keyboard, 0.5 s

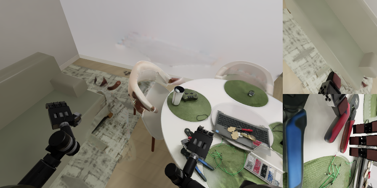R 374 881 430, -18 37 91, 98 7 17, 59, tips -25 91 162, -11 148 174, -26 177 156, -26 193 126. L -486 760 497, 19 64 74, 98 -8 -19, 122, tips -34 -91 164, 69 -223 214, 66 -250 188, 62 -267 155. Base. Camera 899, 0 71 71, 100 -1 0

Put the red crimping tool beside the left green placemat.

R> a1 r2 s1 k5 q1 z19 thumb -3 -1 1 index 11 19 17 middle 19 20 16 ring 16 21 16
